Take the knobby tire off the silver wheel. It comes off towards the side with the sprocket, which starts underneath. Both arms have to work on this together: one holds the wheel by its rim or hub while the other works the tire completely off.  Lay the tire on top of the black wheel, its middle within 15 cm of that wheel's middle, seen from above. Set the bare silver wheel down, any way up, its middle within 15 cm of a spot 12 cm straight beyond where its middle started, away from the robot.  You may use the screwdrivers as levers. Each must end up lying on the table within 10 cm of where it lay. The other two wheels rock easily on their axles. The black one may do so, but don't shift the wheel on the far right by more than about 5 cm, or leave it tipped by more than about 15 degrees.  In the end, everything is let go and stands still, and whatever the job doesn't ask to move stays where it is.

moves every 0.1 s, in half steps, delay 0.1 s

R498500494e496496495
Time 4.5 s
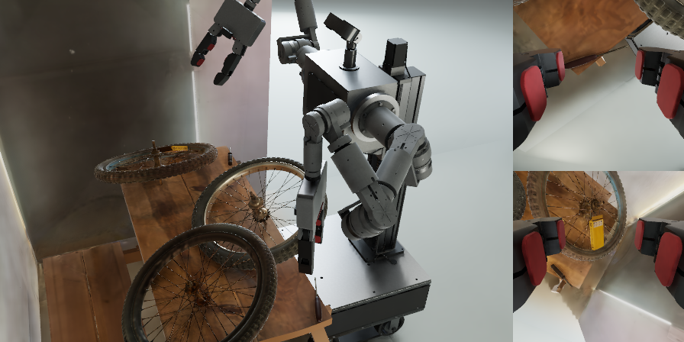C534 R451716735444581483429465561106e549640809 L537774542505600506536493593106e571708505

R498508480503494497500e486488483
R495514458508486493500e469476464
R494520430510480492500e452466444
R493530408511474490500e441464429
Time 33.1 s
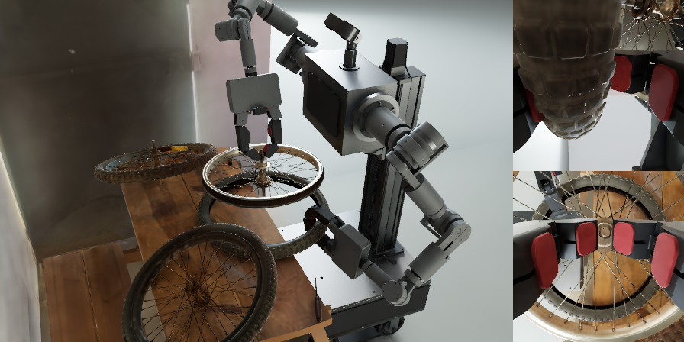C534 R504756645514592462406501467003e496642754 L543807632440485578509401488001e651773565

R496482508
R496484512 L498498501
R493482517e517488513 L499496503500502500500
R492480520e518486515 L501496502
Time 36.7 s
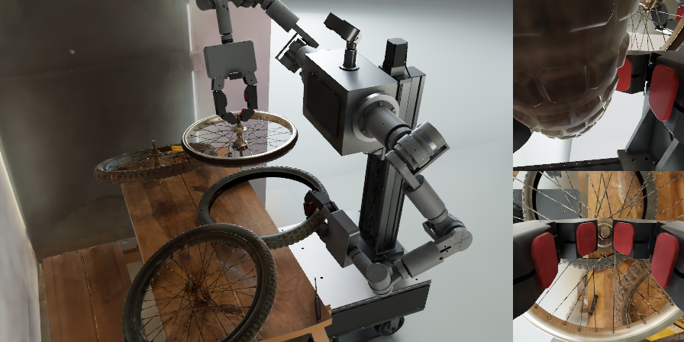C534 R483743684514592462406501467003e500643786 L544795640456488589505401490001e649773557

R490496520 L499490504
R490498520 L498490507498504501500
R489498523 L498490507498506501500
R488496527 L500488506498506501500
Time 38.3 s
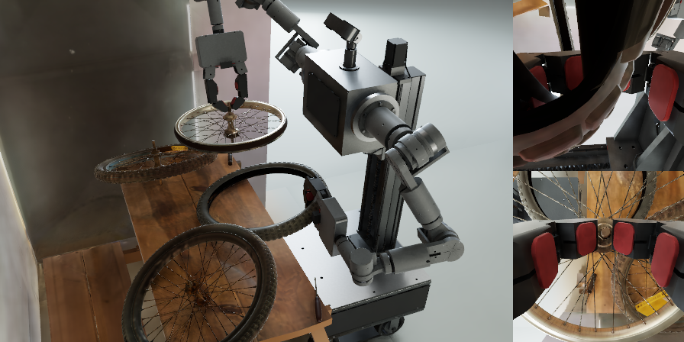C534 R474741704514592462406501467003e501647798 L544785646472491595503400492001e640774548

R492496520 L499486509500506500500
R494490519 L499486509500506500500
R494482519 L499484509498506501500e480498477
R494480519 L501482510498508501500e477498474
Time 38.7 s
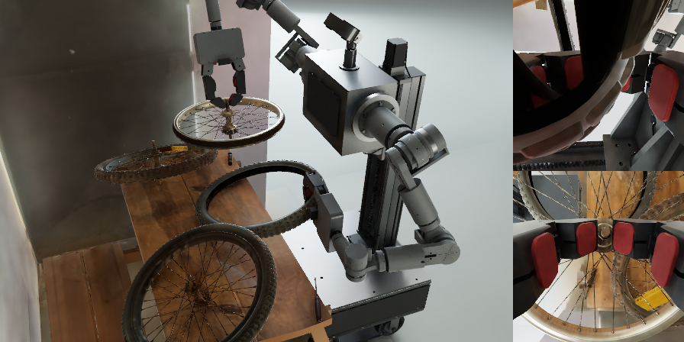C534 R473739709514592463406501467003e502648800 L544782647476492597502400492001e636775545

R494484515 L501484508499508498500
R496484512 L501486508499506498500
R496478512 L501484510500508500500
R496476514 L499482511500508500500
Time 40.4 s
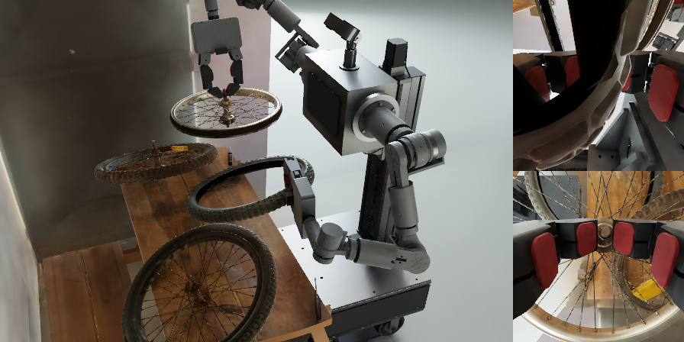C534 R470732714514591462405501467003e503647801 L523768647482498598499400498001e610776538

L375398478494492502500e384480492
L377376479496490501500e380468493
L383354484499490503500e378456494
L398340489499490503500e380442493
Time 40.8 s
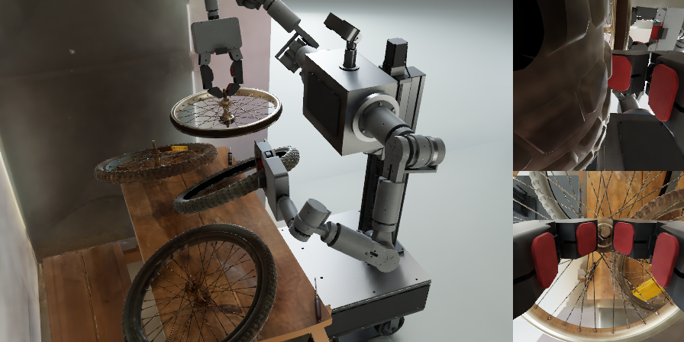C534 R470732714514591462405501467003e503647801 L498745643476501597498400501001e587771536

L409320492501490504500e380428495
L428308498504492505500e386416499
L449300506504494505500e393404501
L471298514503494503500e403396505
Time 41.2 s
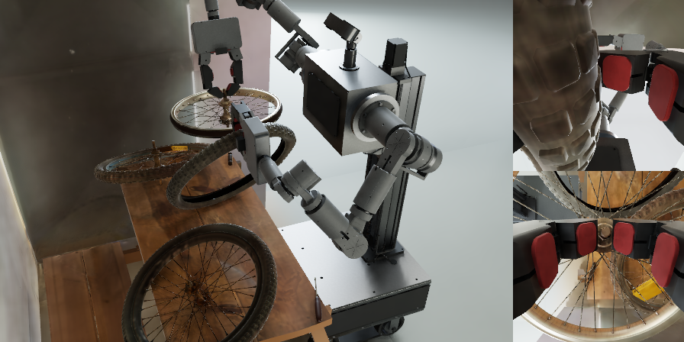C534 R470732714514591462405501467003e503647801 L480708642469500595499400500001e562755536

L489306518505494503500e418394508
L506310523506496504500e432392512
L522326529506498504500e446394514
L533344529506500504500e458402514
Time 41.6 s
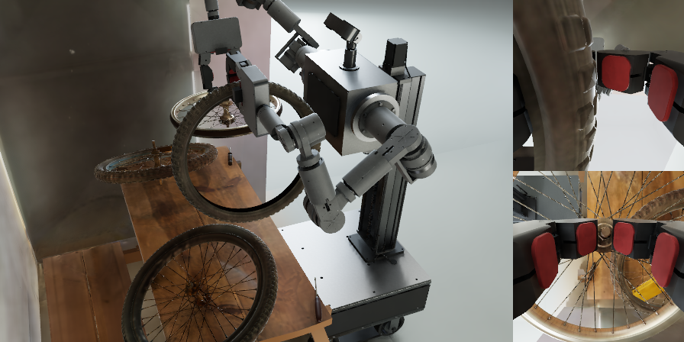C534 R470732714514591462406501467003e503647801 L479668646466496594500400496001e546733537

L539362529506500504500e469408514
L541382529e477420514
L537408524503500501500e483434514
L529436518e490456509
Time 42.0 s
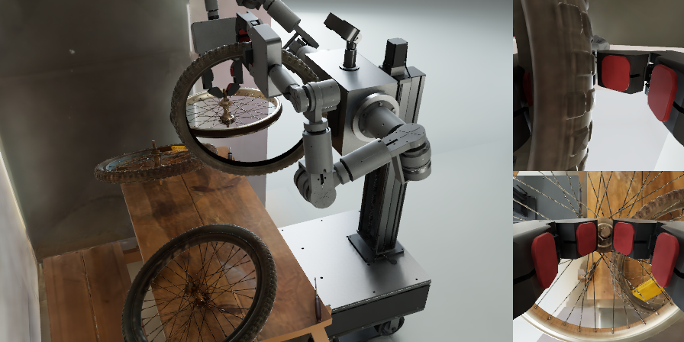C534 R470732714514591462406501467003e503647801 L487641652467492594501400492001e539716540

L516462511e496476506
L505484503e499494503
L500496500
hold
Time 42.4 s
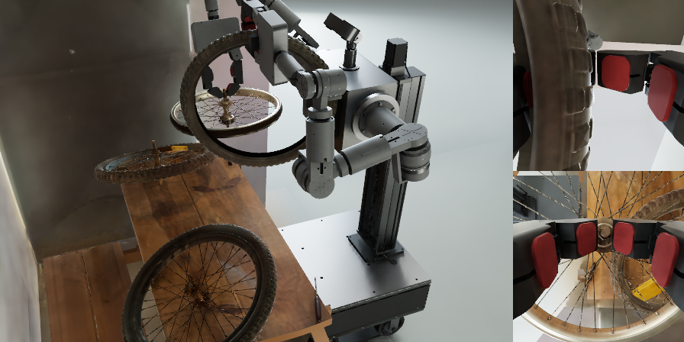C534 R470732714514591462406501467003e503647801 L491634654467492594501400492001e538709542

hold
hold
hold
hold
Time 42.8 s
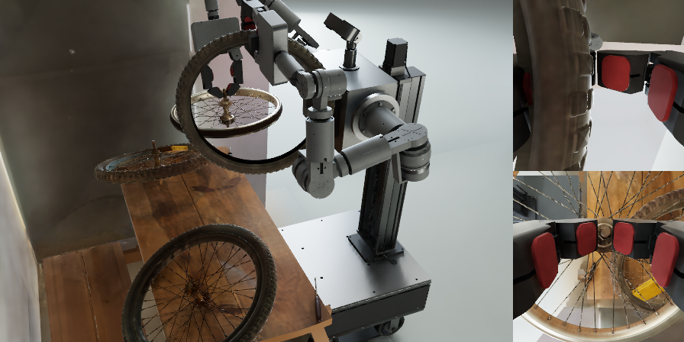C534 R470732714514591462406501467003e503647801 L490634654467492594502400492001e538709542

hold
hold
L490500495502498499500e500508500
L461502483503492497500e501510497
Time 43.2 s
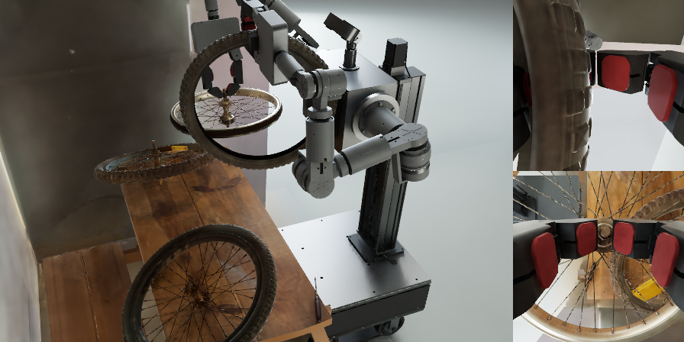C534 R470732714514591462406501467003e503647801 L490634654467492594502400492001e538710542

L422508467504482492500e503508495
L383516446505474490500e505510490
L355522423504468488500e506510487
L335530401506460485500e508508485
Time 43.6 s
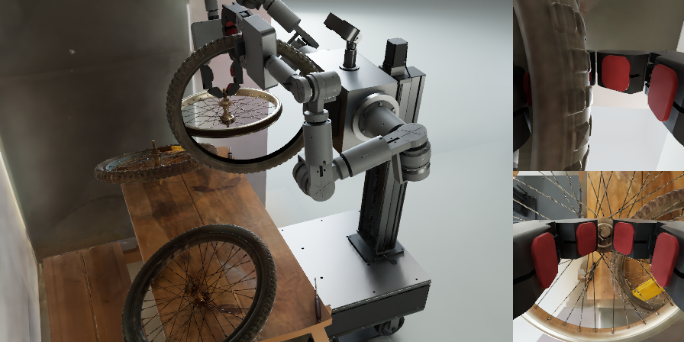C534 R470732714514591462406501467003e503647801 L471636646453491588498401489001e539712540

L323540377506454485500e509512482
L319552351504450486500e511512482
L327560332502448487500e511512482
L338562313499446490500e511512482
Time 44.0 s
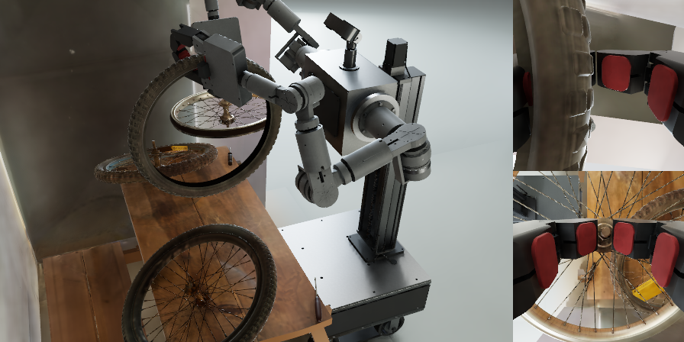C534 R470732714514591462406501467003e503647801 L434646618425495566492402483001e541714537

L354566299498446492500e513514481
L380564295494448496500e513516481
L401560295491448497500e513514481
L423554302489452497500e513512481
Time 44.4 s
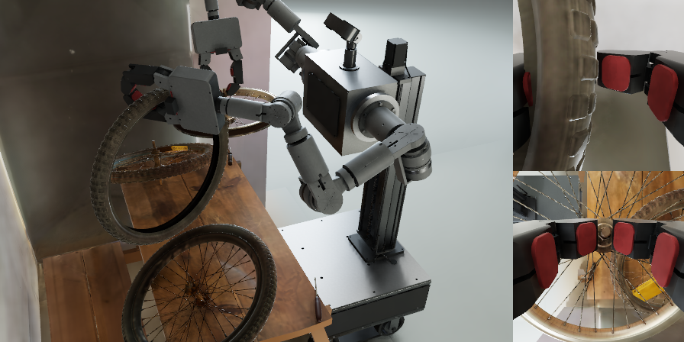C534 R470732714514591462406501467003e503647801 L407658581407500537493402483001e543717533

L447544318487458500500e513512483
L463536335486462502500e513514483
L475526359486466502500e512512486
L487518384486472502500e509506489
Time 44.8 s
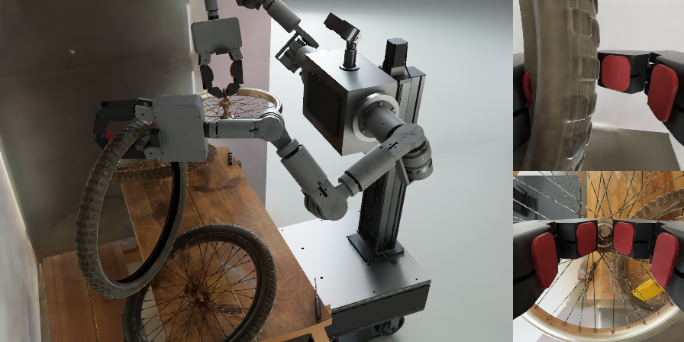C534 R470732714514591462406501467003e503647801 L393668539400502502498400492001e546720529

L493512408486478502500e508506491
L497508438490486501500e504504494
L500504466494492500500e503502497
L500500487e501500497
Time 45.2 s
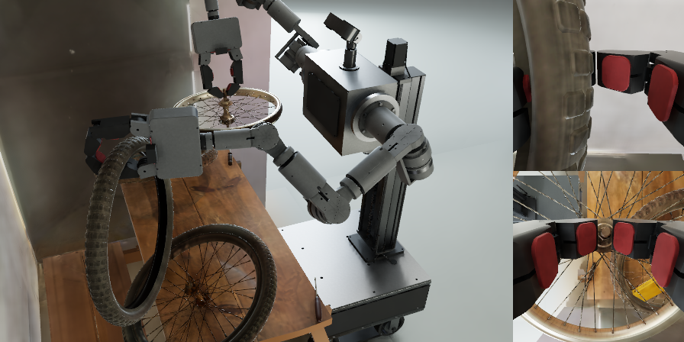C534 R470732714514591462406501467003e503647801 L392671522401500488500400500001e548721528

hold
hold
hold
hold
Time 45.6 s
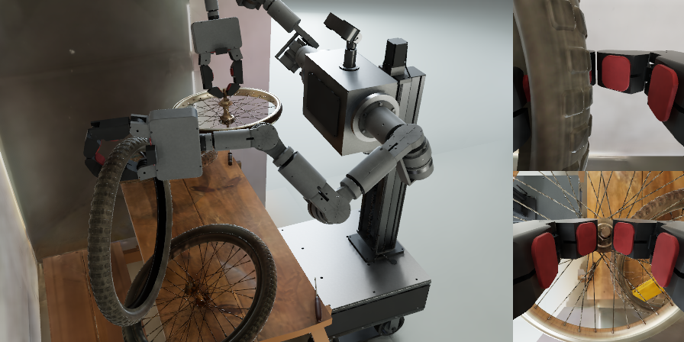C534 R470732714514591462406501467003e503647801 L392671521401500487499400501001e548721527

hold
hold
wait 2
R505502490 L500512500
R510502480 L503524501
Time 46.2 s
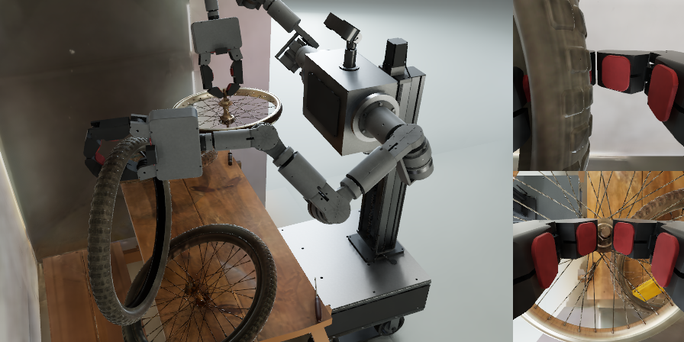C534 R470732714514591462406501467003e503647801 L392671521401500487500400501001e548722527

R510502478 L502530499
R509502476 L502528499
R511502475 L503528501
R511502475 L503528501
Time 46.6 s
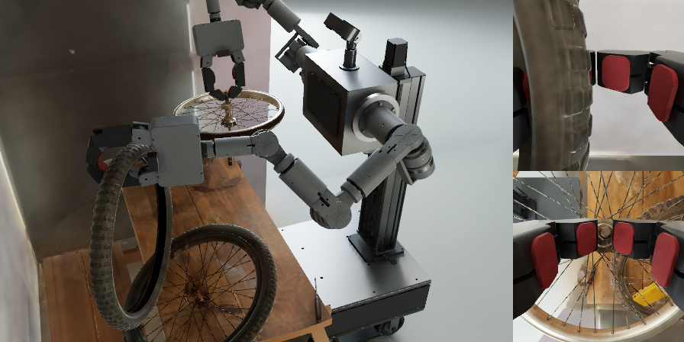C534 R473732709514591462406501467003e502646799 L392677521401500488500400501001e549726527

R506500485 L502518499
R504500488 L502518499
R509502482 L502522499
R510502478 L502530499e504530511
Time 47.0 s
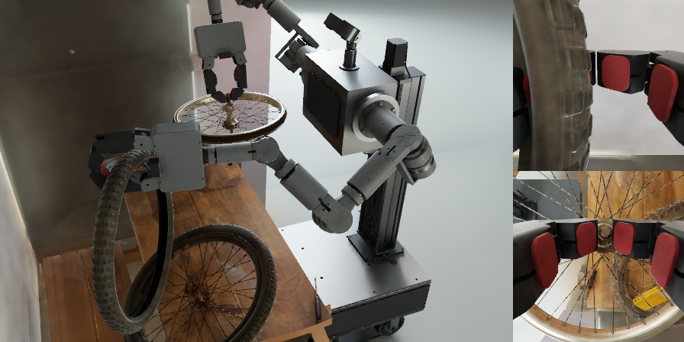C534 R474732705514591462406501467003e502645797 L393681522401500488500400501001e550730528

R506502485 L503518501e501520510
R504500486 L503518501
R507502483 L504524501
R510502478 L505530503
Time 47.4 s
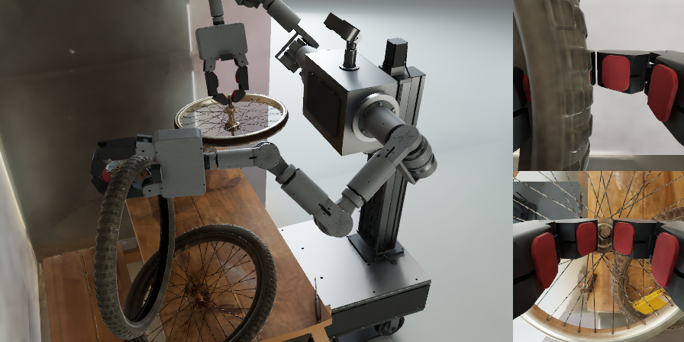C534 R476733702514591462406501467003e502645795 L393685522401500488500400501001e551734529

R506502487 L503518501
R506500485 L507518502501500497500
R508502479 L514522504503502495500
R511502475 L516526505
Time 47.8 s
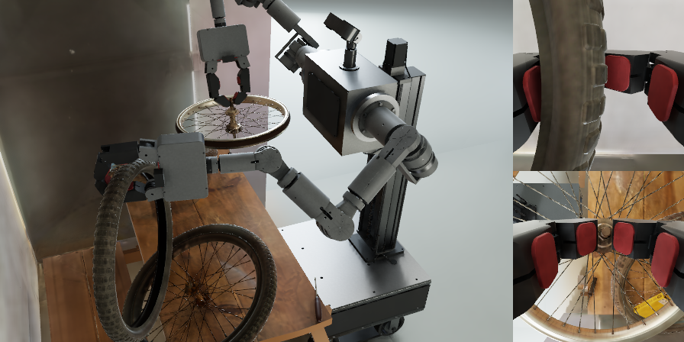C534 R477733698514591462406501467003e502644794 L395688522401500488500400500001e553737529

R513502475 L518524505502502493500
R511502475 L521522506501502491500
R511502475 L521520508501502491500
R511504475 L522516510503502491500
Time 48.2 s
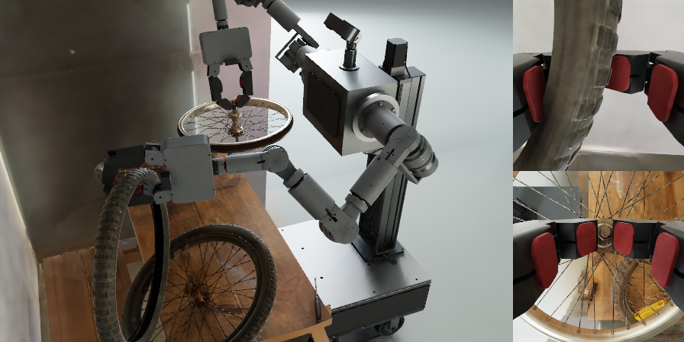C534 R480734693514591462406501467003e502643791 L399693523401505489495400499001e555737526

R510504478 L522516510503504491500
R510502478 L524514509503504491500
R506500487 L514510504503502495500
R506502485 L515508506503502495500
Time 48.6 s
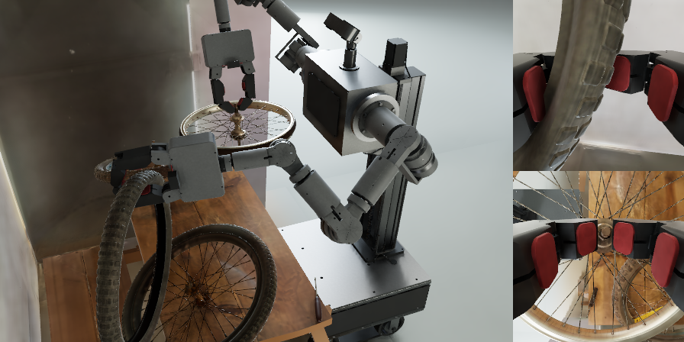C534 R482734689514591462406501467003e502642788 L403696525401512492489401497001e556735523

R508504480 L520510508503502491500
R510502478 L521514508503502491500
R510502478 L524512509501502491500
R511502475 L524514509503502491500
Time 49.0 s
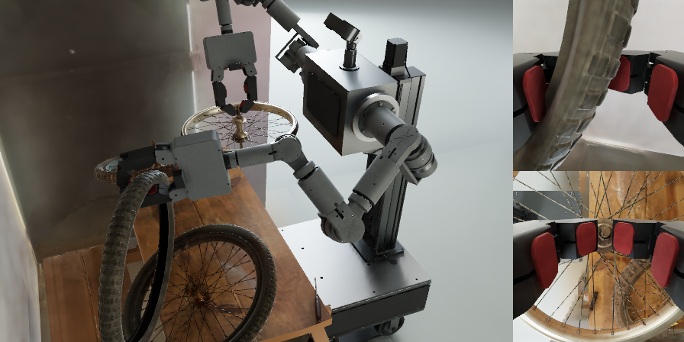C534 R484735685514592462406501467003e502641785 L408698527402517493483402495001e557732521

R509504476 L521514508503502491500
R510504478 L521514508503502491500
R511504477 L524512509503504491500
R511502477 L522512510503504491500
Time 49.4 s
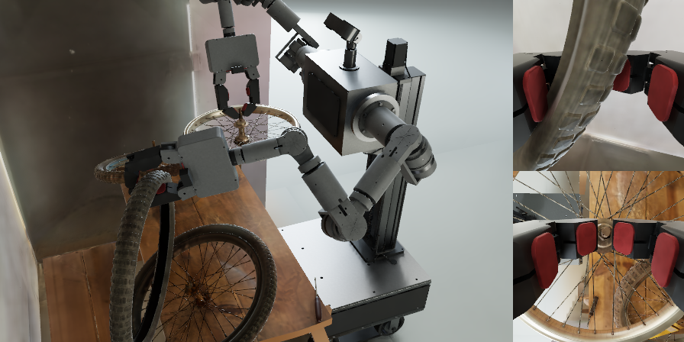C534 R486735680514592462406501467003e501640782 L412700529403524496476403493001e558728519

R509502476 L521512508503502491500
R509504476 L523516507503502491500
R510504478 L521516508501502491500
R511504477 L521516508502502493500e497496503
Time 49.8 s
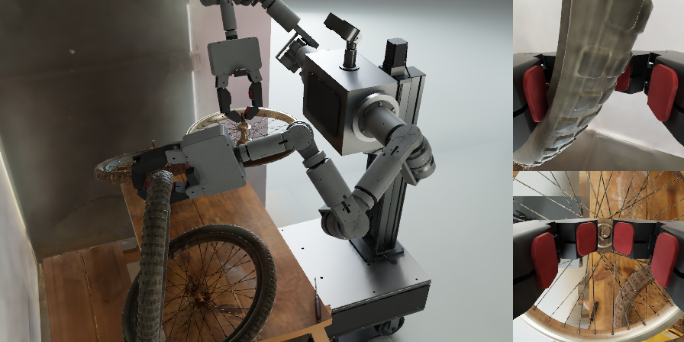C534 R488736675514592462406501466003e501639778 L417703530405530498470405492001e558725517

R511504475 L521518508504502492500e497498503
R511504475 L521516508503502491500
R506502485 L515512506502502493500
R506502485 L515510506503502495500
